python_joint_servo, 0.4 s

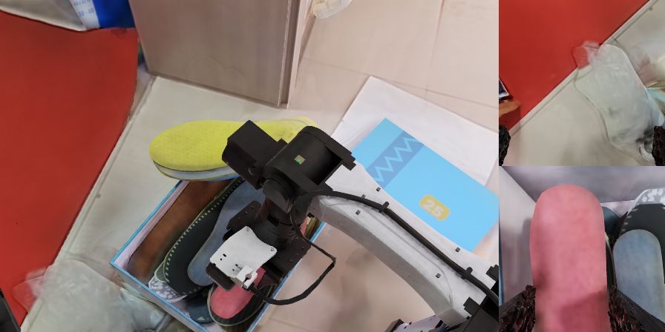R joints 21 86 87 -89 -26 -93, 208 -66 214, -14 43 -89, 92 40 5, 49. L joints 13 77 99 -83 6 9, 280 282 300, 47 2 -88, 4 -100 0, 94. Camera 29 26 918, 42 -21 -88, -44 -90 1
right.servo_j([0.370, 1.502, 1.517, -1.555, -0.462, -1.623])
right.gripper.move(0.049)
left.servo_j([0.231, 1.352, 1.721, -1.449, 0.099, 0.166])
left.gripper.move(0.094)

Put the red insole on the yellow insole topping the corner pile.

right.servo_j([0.287, 1.595, 1.928, -1.554, -0.371, -1.175])
right.gripper.move(0.046)
